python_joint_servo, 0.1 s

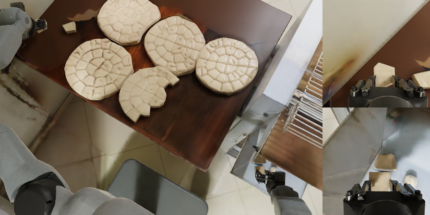R joints 2 49 -112 52 102 5 -13, 515 -370 -275, 38 22 -90, 50 -86 1, 39. L joints 131 19 -65 -52 -129 32 -13, 509 787 76, 41 35 -84, 64 -77 -1, 36. Camera 133 -38 1217, 27 16 -95, 51 -86 0
right.servo_j([0.038, 0.856, -1.953, 0.914, 1.774, 0.080, -0.222])
right.gripper.move(0.039)
left.servo_j([2.292, 0.335, -1.128, -0.909, -2.249, 0.560, -0.222])
left.gripper.move(0.036)

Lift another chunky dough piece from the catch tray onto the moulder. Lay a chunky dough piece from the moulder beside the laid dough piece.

right.servo_j([0.081, 0.818, -1.967, 0.988, 1.753, 0.078, -0.196])
right.gripper.move(0.037)
left.servo_j([2.292, 0.335, -1.128, -0.906, -2.251, 0.563, -0.223])
left.gripper.move(0.034)
